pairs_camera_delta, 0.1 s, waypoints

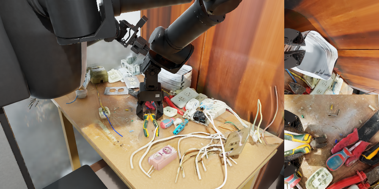R 29 95 934, -1 76 65, 100 0 1, 46. L 95 -164 1165, 80 58 15, -23 53 -82, 7. Camera 595, 0 -85 -53

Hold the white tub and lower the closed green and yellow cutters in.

R: position x=+1 y=+2 z=+0 rotation rx=-0.1 ry=+0.3 rz=-0.4 grip=-18 | L: position x=-2 y=+4 z=+2 rotation rx=-0.4 ry=-0.7 rz=+0.3 grip=-2
